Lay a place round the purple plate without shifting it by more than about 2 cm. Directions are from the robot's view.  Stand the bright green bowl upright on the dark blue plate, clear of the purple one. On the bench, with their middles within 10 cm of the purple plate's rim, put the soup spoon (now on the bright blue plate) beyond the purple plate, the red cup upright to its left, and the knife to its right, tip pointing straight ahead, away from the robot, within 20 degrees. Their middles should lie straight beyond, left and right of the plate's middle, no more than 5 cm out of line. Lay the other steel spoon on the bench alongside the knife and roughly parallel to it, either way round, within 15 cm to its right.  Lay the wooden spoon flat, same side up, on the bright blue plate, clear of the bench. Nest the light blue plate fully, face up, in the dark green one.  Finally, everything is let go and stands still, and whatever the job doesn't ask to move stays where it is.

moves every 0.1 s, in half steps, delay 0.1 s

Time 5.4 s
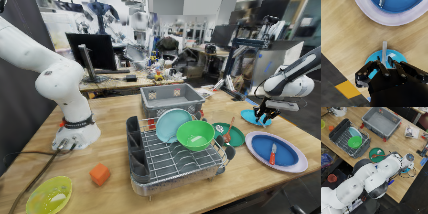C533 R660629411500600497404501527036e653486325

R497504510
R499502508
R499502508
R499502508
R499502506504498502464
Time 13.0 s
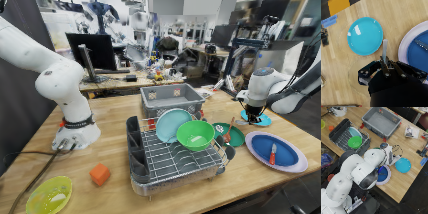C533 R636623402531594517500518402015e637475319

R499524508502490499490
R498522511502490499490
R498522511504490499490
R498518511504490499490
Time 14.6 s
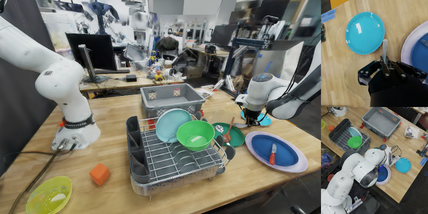C533 R636628402531593519504519402015e635479320

hold
R502500499500500500514
R502500499500500500513
R500500500500500500513
R500500500498500501506
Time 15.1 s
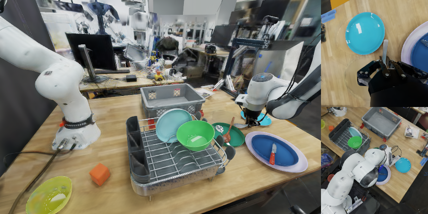C533 R636628402531593520504519402025e635479320

hold
hold
hold
hold
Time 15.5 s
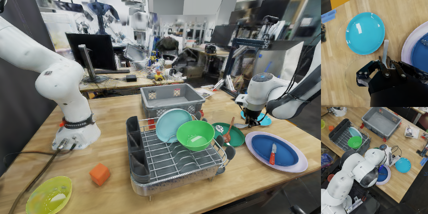C533 R636628403531593520504519402027e635479320

hold
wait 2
R496456498498502501500
R495410496500504500500
R488396491501520502500
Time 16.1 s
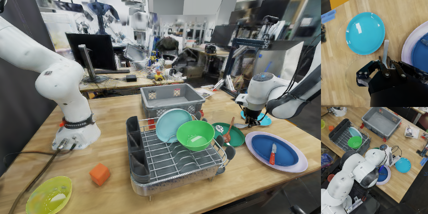C533 R636627403530593520503520402027e636478320

R485394479502534503500
R478418464502544506500
R475442456502550509500
R476464453502554509500
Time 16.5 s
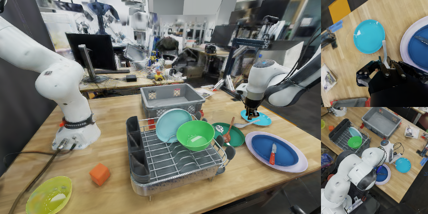C533 R632614406529594518488522403027e636471316

R477474455503556508500
R476478458503556508500
R476480461505556506500
R474478462505556506500
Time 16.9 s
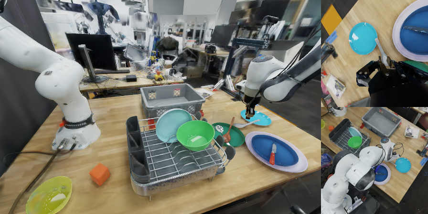C533 R628612403527595513462523410027e635469314

R475478463505556506500
R474478465505556506500
R474478465505556506500
R475478466505556506500
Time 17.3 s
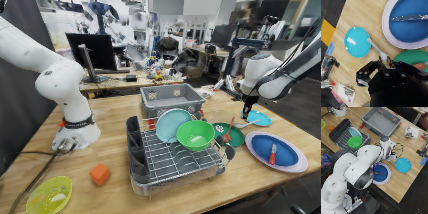C533 R624611401524597510439523424027e634468313

R475478466505558506500
R477478465505558506500
R477478465505556506500
R477478465504556505505
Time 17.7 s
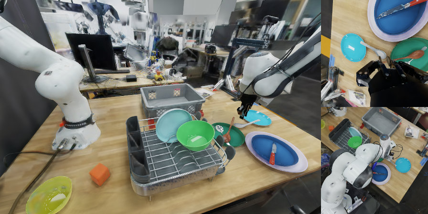C533 R619610400521598507420521444027e632467312

R478478464502556506505
R477478462502556506505
R478478464505556506500
R480478463505556506500
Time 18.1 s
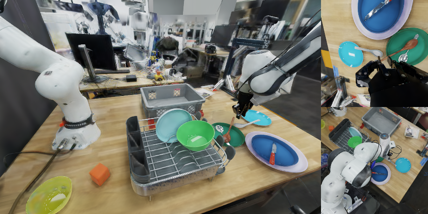C533 R615609398517598505408518464033e631467312

R480478463505558506500
R480478463505558506500
R481478464505556506500
R479480465505556506500
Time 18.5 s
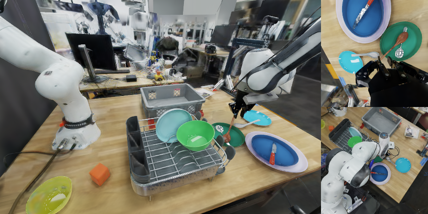C533 R610608396512599503401512493033e629465310

R481480467508556507500
R479484468508556507500
R479486468508556507500
R479490468508556507500
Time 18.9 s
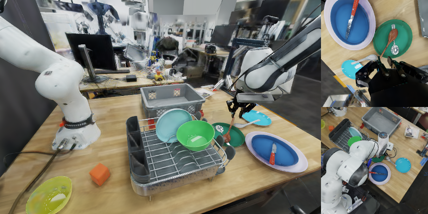C533 R606607395509600503402508517033e628464309

R480492470508556507500
R487500472506546505500
R494506475505536504500
R501510477504526502500
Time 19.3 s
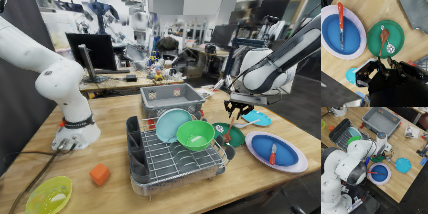C533 R601607393505600505410502543033e626464308

R503512480503522500500
R503514483503520500500
R501518484503518500500
R499518486503516500500
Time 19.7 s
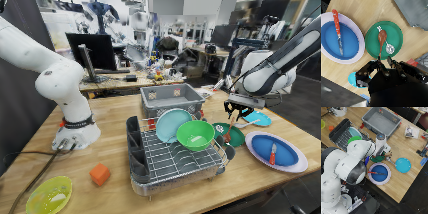C533 R601609392503600505414500551033e625464308

R502514486502512499500
R503510488502510499500
R506504488502508499500
R506502488502506499500
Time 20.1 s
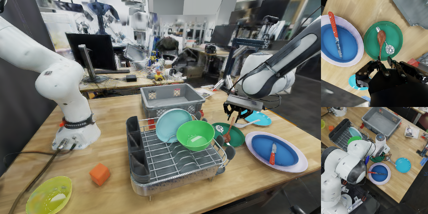C533 R600610392503600506416499554033e625465308

R506502488500506497500
R505502486
R503500488
R501498492
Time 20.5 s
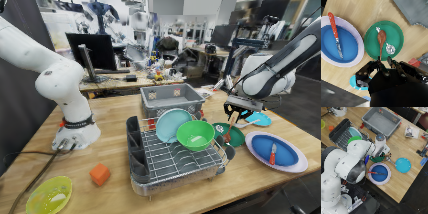C533 R601611391503600506417499555033e624465308

R501496494
R503496498
R502494499
R502494499
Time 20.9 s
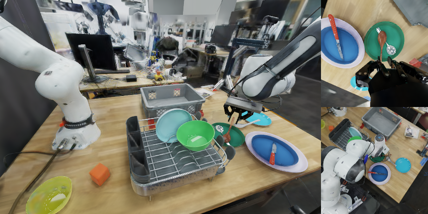C533 R601612390504600506417500556033e623465308

R499494498
R500496497
R500496497
hold
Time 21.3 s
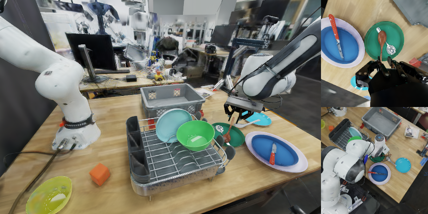C533 R601611390504600506417500556033e623465307

hold
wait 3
R498524501
R500546503498502501500
R501568504
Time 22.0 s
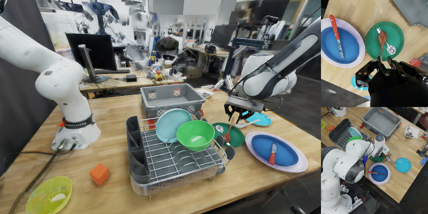C533 R601611390504600506417500556033e623465307

R499586508501504502500
R498588514
R495582521
R493566525
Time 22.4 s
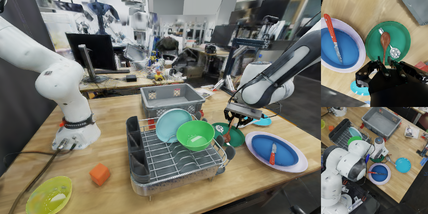C533 R602620388504600505418500557033e622469310

R493552528
R493538528
R493532525
R493526525
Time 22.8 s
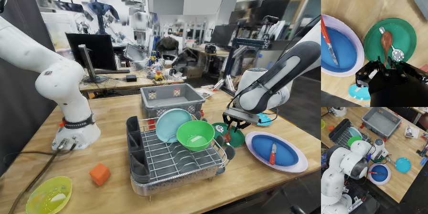C533 R602625388504600505418500557033e621473313

R494524522
R494522522
R494520519
R494520519
